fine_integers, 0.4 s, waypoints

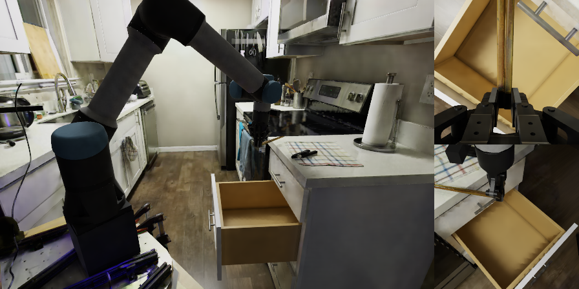R 674 -84 41, -3 5 -100, -12 -99 -4, 12. Camera -123 -589 373, 68 65 -34, 69 -72 -1
67374,-8373,4050,-30914,1908,527,1191

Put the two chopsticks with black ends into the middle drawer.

62036,-6319,3358,-30658,-1677,515,20
